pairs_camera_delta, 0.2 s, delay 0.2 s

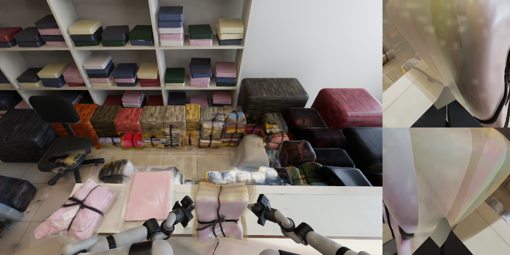R 271 379 938, -75 -6 66, 56 -60 58, 0. L 15 384 939, 72 -8 69, 60 58 -55, 0. Camera 1212, -2 -71 -71

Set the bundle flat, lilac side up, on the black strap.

R: position x=-37 y=+8 z=+3 rotation rx=+2.3 ry=-6.0 rz=-1.1 | L: position x=+26 y=+4 z=-7 rotation rx=+1.8 ry=+6.3 rz=+0.1
